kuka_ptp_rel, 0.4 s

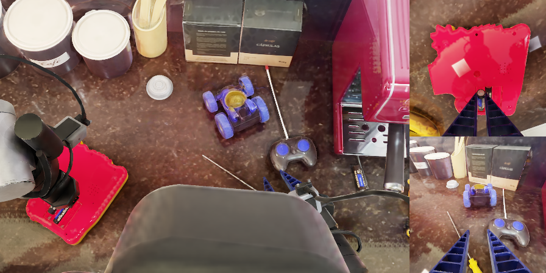R joints 26 -44 28 -140 15 22 -56, 305 -121 69, 83 44 -34, 47 -88 0, 31. L joints -50 88 -56 -136 75 73 53, 254 263 54, 8 -4 -100, -47 -88 0, 13. Camera 61 -13 931, 34 2 -94, 7 -100 0

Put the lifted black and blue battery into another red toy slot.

R: GRIP(31.7)
L: PTP_REL {A1 0.80, A2 -0.18, A3 -0.56, A4 0.02, A5 -1.20, A6 -0.68, A7 -0.11}
L: GRIP(0.0)
